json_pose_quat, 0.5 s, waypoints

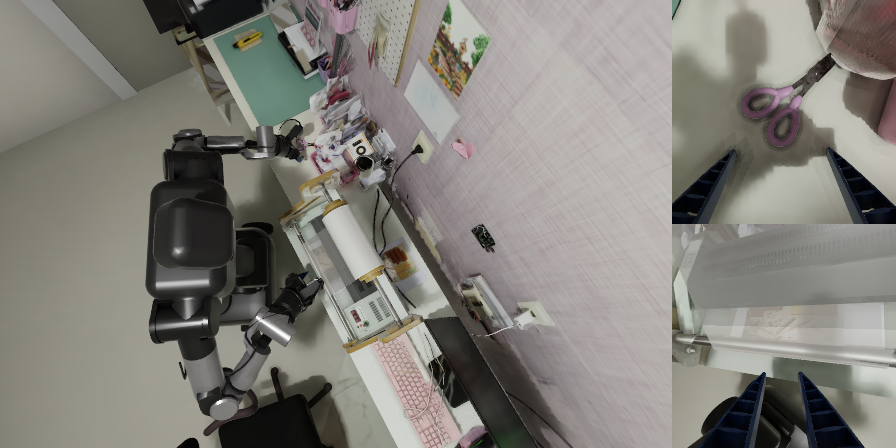R 285 -96 203, 34 55 -76, 54 -78 -33, 33. L 231 495 22, 31 34 -89, 74 -67 0, 89. Camera 379 -209 1426, 1 24 -97, 100 -6 0
{"right": {"position": [0.285, -0.096, 0.203], "rotation": [0.242, -0.910, -0.228, -0.248], "gripper": 0.033}, "left": {"position": [0.231, 0.495, 0.022], "rotation": [0.097, -0.889, -0.391, -0.217], "gripper": 0.089}}

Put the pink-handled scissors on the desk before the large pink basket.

{"right": {"gripper": 0.032}, "left": {"position": [0.265, 0.521, 0.079], "rotation": [0.059, -0.945, -0.221, -0.234], "gripper": 0.071}}
